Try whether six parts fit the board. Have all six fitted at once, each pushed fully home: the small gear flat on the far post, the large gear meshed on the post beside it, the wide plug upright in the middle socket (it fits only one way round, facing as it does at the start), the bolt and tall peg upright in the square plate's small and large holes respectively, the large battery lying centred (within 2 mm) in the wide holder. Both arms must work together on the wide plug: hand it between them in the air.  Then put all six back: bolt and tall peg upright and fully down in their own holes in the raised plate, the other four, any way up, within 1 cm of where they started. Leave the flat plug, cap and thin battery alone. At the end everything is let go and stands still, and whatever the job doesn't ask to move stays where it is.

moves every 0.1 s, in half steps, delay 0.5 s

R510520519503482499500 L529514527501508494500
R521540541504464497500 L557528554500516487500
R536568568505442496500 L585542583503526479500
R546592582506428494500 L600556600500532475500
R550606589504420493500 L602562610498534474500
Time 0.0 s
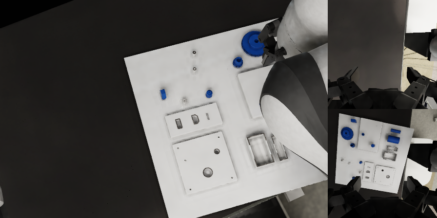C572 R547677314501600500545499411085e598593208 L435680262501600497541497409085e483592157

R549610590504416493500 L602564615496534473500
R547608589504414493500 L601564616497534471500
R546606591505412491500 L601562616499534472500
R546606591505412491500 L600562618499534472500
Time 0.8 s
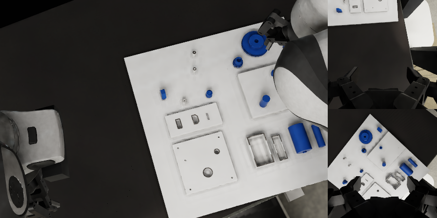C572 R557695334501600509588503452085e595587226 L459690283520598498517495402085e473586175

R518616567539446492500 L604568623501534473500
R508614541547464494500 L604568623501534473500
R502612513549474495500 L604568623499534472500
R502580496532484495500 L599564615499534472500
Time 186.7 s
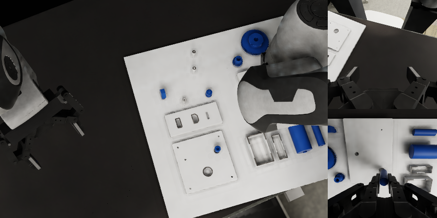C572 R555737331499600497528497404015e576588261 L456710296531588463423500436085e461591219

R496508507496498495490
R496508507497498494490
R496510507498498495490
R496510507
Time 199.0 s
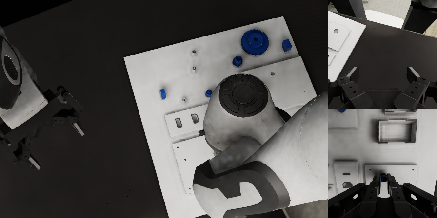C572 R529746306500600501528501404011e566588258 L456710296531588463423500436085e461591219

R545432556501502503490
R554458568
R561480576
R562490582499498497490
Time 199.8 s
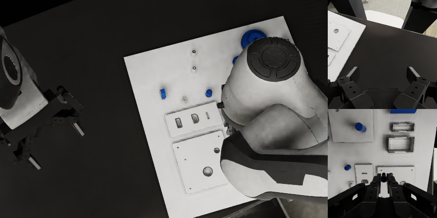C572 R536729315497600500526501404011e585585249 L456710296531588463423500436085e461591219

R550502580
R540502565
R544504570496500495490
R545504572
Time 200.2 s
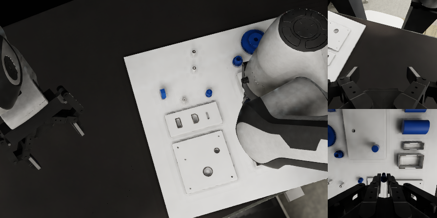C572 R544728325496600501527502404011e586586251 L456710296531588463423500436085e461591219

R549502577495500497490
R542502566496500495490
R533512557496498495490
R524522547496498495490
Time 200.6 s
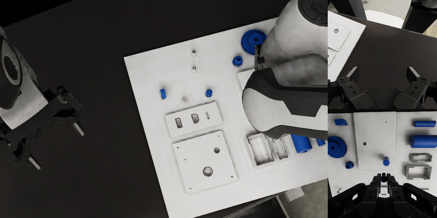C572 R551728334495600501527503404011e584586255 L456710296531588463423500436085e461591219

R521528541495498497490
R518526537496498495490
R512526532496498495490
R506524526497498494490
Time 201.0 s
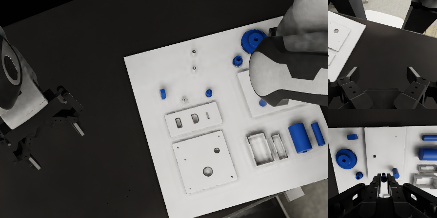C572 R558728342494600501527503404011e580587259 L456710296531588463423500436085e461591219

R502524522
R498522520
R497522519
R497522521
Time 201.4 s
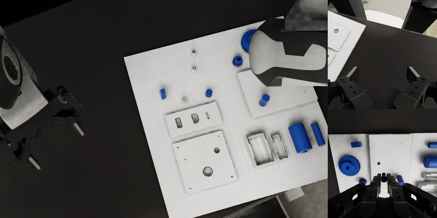C572 R561732346493600500527502404011e575588263 L456710296531588463423500436085e461591219

R497518521
R497512521
R496508520
R496504520
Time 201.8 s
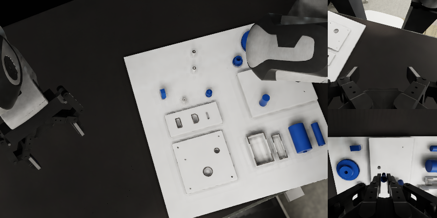C572 R561735346494600498528500404011e572590266 L456710296531588463423500436085e461591219

R494502519
R495502518
R496502516
R497504510
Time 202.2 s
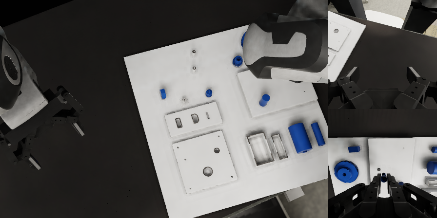C572 R562737346495600498528499404011e570591268 L456710296531588463423500436085e461591219

R500504504
hold
hold
hold
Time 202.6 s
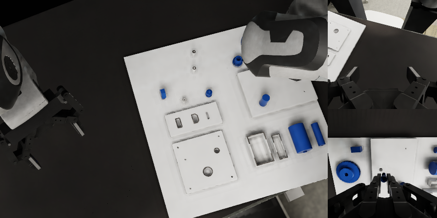C572 R561737348495600499528500404011e569591269 L456710296531588463423500436085e461591219

hold
hold
hold
hold
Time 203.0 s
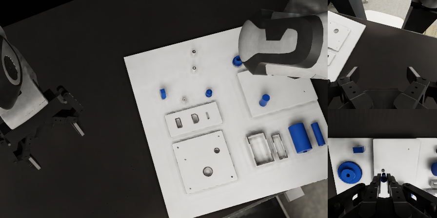C572 R561738349496600498528499404011e568592270 L456710296531588463423500436085e461591219

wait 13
R501506498498500499490
R500512500496500495490
R500516500497500494490
R500518500495500493490
R502518501495500493490
R501518503495498493490
R502516505495498493490
R501514507495498493490
R501514507495498493490
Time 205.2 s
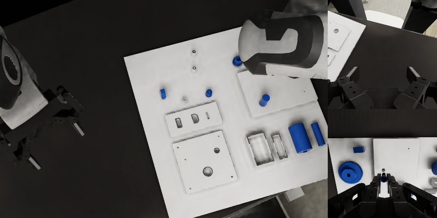C572 R561737349496600499527500404011e568592270 L456710296531588463423500436085e461591219

R500514509495498493490
R501514510495498493490
R501514510495496493490
R501512510495496493490
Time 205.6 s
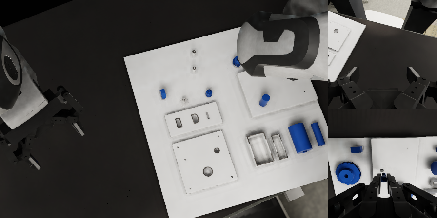C572 R561739348497600498527498404011e567592270 L456710296531588463423500436085e461591219

R500512509495496493490
R499512511495496493490
R500512509494498494490
R500512509495498493490
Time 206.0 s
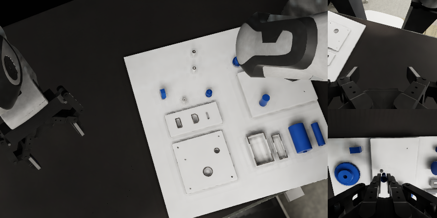C572 R561739348498600497526498404011e567592271 L456710296531588463423500436085e461591219

R501512507494498494490
R501510507494498494490
R501510507496498495490
R501510507496498495490
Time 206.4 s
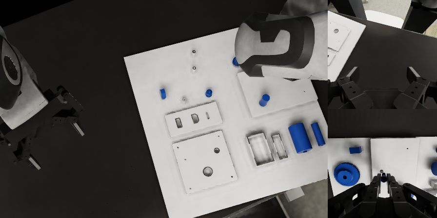C572 R561740348498600496527497404011e566593271 L456710296531588463423500436085e461591219

R500510504496498495490
R500510504496498495490
R500508504496498495490
R500508504496498495490
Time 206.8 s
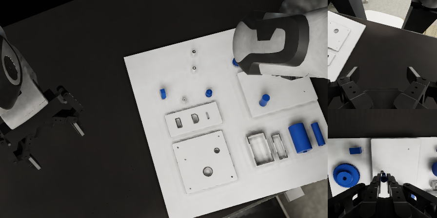C572 R561741349499600495527496404011e565594272 L456710296531588463423500436085e461591219

R500508504496498495490
R500508504494498494490
R499508506497498494490
R502508505497498494490
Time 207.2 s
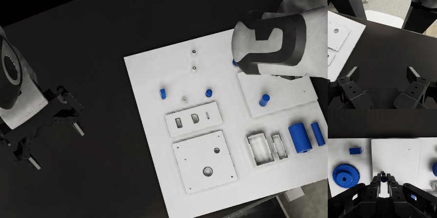C572 R561741349500600495527495404011e564594273 L456710296531588463423500436085e461591219

R501508503
R502506501
R502504501
R503504499
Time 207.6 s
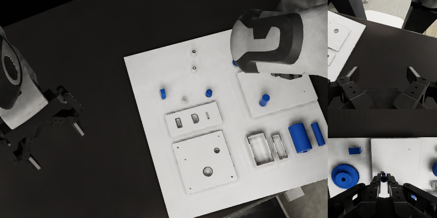C572 R561742349501600493527493404011e563595274 L456710296531588463423500436085e461591219

R503504499
R503506499
R503506499
R502508501
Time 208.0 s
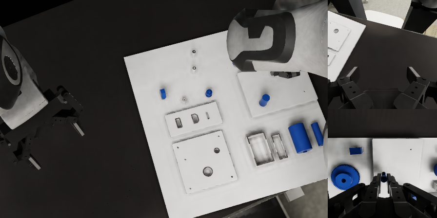C572 R560743349502600492528492404011e562595275 L456710296531588463423500436085e461591219

R502508501
R502510501
R501512503503500499490
R502514501504500500490
R502516501507500499490
R502518501509500500490
R503522499513500500490
R504524497515500501490
R504528497517500502490
R504530497515500501490
R504534497513500500490
R503534499512498500490
R503534499510498499490
R503534499508498498490
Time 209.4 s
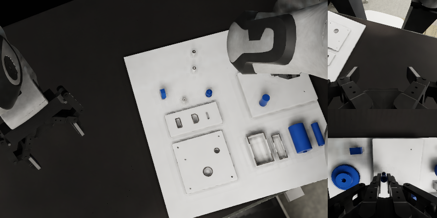C572 R561743349502600495527495404011e562595274 L456710296531588463423500436085e461591219

R503534499506498497490
R503534499506498497490
R503534499506498497490
R503534499506498497490
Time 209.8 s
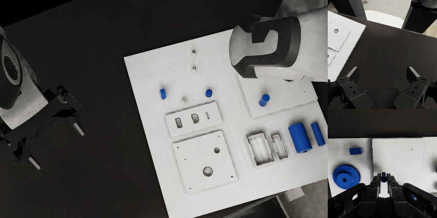C572 R561743349500600498527498404011e563595274 L456710296531588463423500436085e461591219

R503534499506498497490
R501524498506498497490
R501516498506498497490
R500506500507498495490
R500498500507498495490
R500488500506498497490
R503478499
R504468497504500505490
R506458497503500511490
R506460494502500513490
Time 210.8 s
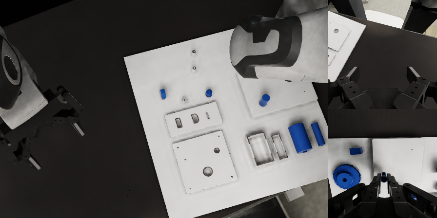C572 R561743349500600498527498404012e564594274 L456710296531588463423500436085e461591219

R505466491500500512490
R504474489500498509490
R503482486501498507490
R505486487501496507490
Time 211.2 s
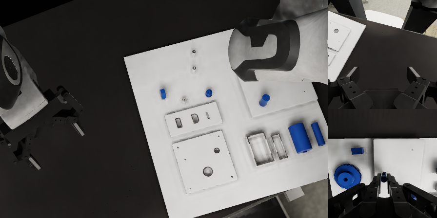C572 R561742350501600499527498404012e563594273 L456710296531588463423500436085e461591219

R505486487502496505490
R505488487500498504490
R504490489
R502492492
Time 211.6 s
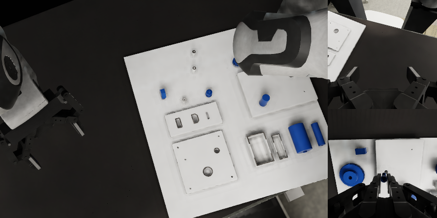C572 R561739350499600499526499403012e566593271 L456710296531588463423500436085e461591219

R500496496
hold
hold
R501504503
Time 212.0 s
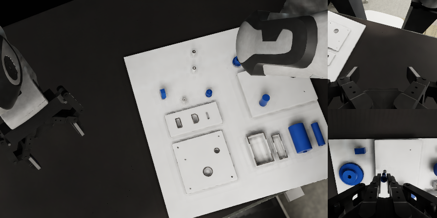C572 R561738349497600499527500404012e567592270 L456710296531588463423500436085e461591219

R501504503
R501504503
R501504503
R501504503
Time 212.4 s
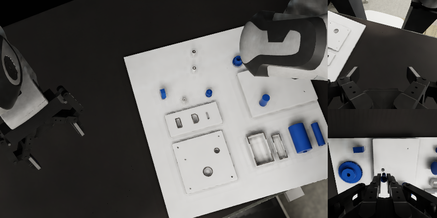C572 R561737348496600499528500404012e569591269 L456710296531588463423500436085e461591219

R501504503
R501504503
R501504503
R501504503
R500502504
R500500504
R499500506
R499498506
R497500505
R498500504
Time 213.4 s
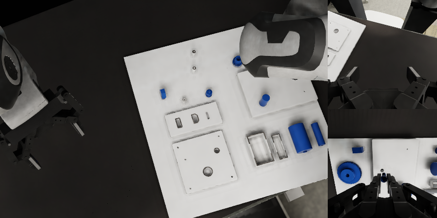C572 R561737348497600499528500404012e569591269 L456710296531588463423500436085e461591219

hold
hold
hold
hold
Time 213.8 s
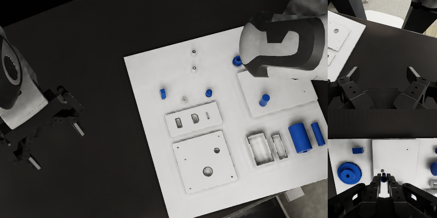C572 R561737349497600499527500404012e568592270 L456710296531588463423500436085e461591219

R498506499498500499490
R497512501497500496490
R497514501497500494490
R496514500496500495490
R496512500496498495490
R497508501
R497506501
R497504501
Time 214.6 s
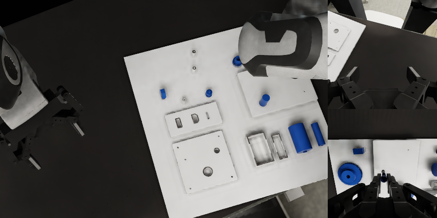C572 R562738349498600498527499404012e567592270 L456710296531588463423500436085e461591219

R496504498496500498490
R496504498
R496502498
R496502500
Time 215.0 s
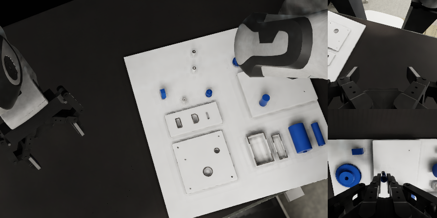C572 R561740349500600497528497404012e566593272 L456710296531588463423500436085e461591219

R496504498
R496504498496500498490
R496504498
R497504501
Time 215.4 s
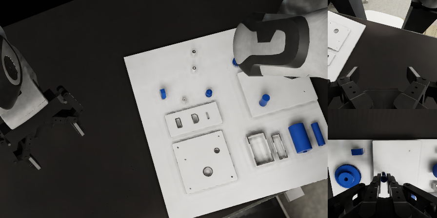C572 R561740349501600496527496404012e565593272 L456710296531588463423500436085e461591219

hold
R498504499
hold
R498504499498500499490
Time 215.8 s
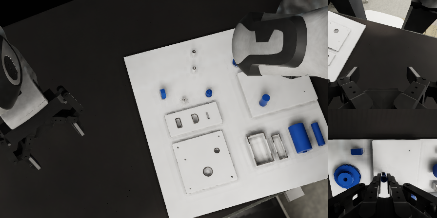C572 R561741349501600495527495404012e564594273 L456710296531588463423500436085e461591219

hold
R497504501498500499490
R497504501
R498504499497500496490
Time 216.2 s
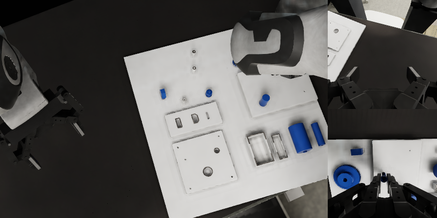C572 R561741349502600495527495404012e564594273 L456710296531588463423500436085e461591219

R498504499
hold
R498502499
R500502500
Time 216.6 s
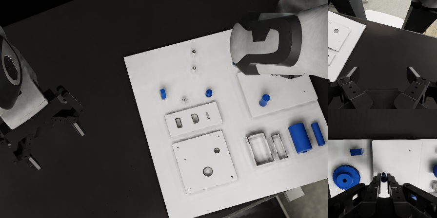C572 R561742349502600494527494404012e563595274 L456710296531588463423500436085e461591219

R500502500
R500502500
R500504500498500499490
hold
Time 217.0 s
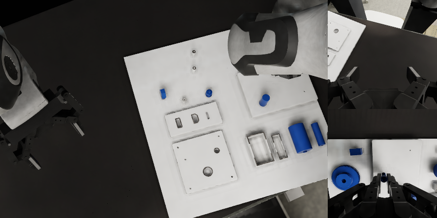C572 R561742349503600494527493404012e562595274 L456710296531588463423500436085e461591219

R499504502
R499504502
R500506500
R500506500
R500506500
R500508500
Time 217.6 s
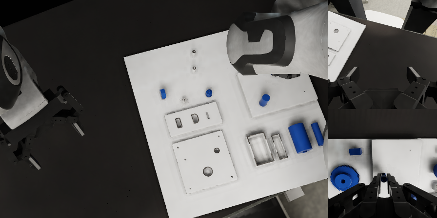C572 R561743349504600493527492404012e562595275 L456710296531588463423500436085e461591219

R500508500
R500510500502500501490
R500510500505500503490
R500510500507500504490
R500512500510500503490
R501514498513502505490
R502514496515502506490
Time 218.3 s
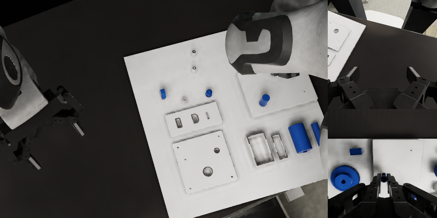C572 R561743349505600493528492404012e561596275 L456710296531588463423500436085e461591219

R502514496517500507490
R502512496512500507490
R501512498511500506490
R501508498509500505490
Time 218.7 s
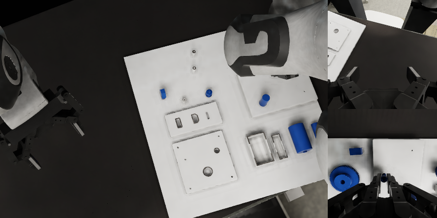C572 R561745349505600494528493404012e560596276 L456710296531588463423500436085e461591219

R501508498509498505490
R501508498507498504490
R501508498507498504490
R501508498507498504490
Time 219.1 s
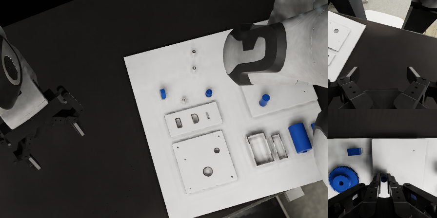C572 R561746349504600498527497404012e560596276 L456710296531588463423500436085e461591219

R501508498507498504490
R501508498507498504490
R501508498507500504490
R500504500507500504490
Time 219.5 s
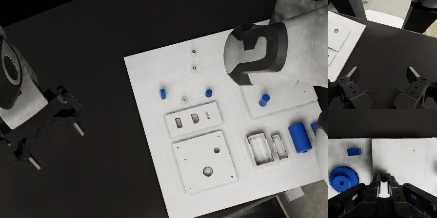C572 R561746349504600498527497404012e560596276 L456710296531588463423500436085e461591219

R500500500508500502490
R500500500508498502525
R500500500508498502525
R500500500508498502525
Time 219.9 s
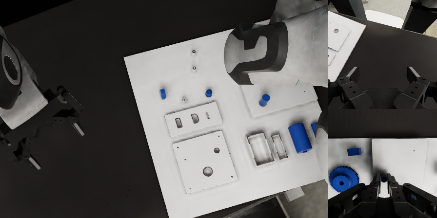C572 R561746349503600498527497404012e560596276 L456710296531588463423500436085e461591219

R501500498505500503517
R502500496505500503508
R502500496
R502498496
R502498496
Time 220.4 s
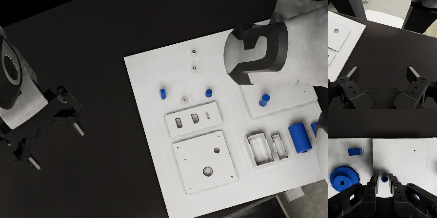C572 R560746350503600499528498404028e560596276 L456710296531588463423500436085e461591219

R501496498
R500494500
R497494501
R497494501
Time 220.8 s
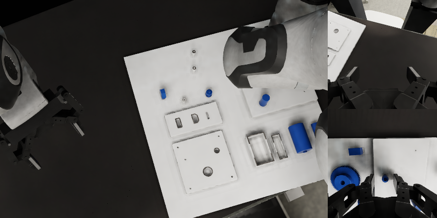C572 R560747349503600501527500404036e560596276 L456710296531588463423500436085e461591219

R496484498
R496476498
R499456497
R503440495
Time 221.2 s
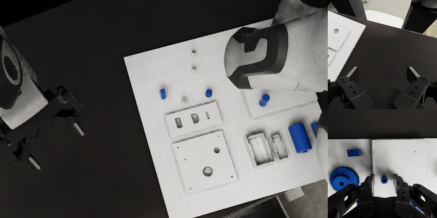C572 R561747349503600501528501404036e561596276 L456710296531588463423500436085e461591219

R501412489
R496392482
R486378463496502500540
R480370446496502500540
